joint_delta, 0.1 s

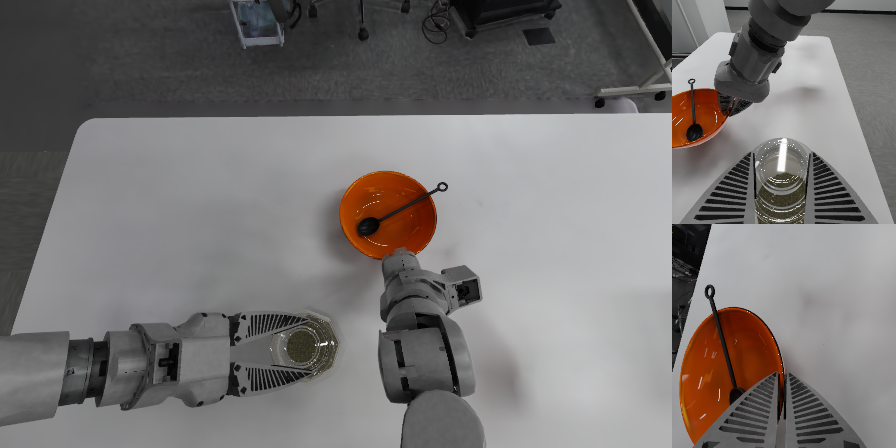R joints -21 -13 -46 -62 99 -23 -39, 596 22 80, 42 33 -84, -35 -80 -49, 6. L joints 89 15 21 -141 11 51 -13, 349 9 205, 62 -41 -66, -55 -83 0, 61. Camera 396 -17 705, 21 27 -94, 78 -63 0

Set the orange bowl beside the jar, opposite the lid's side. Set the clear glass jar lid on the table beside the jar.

R492490505484505497496495 L511505495494499496498489
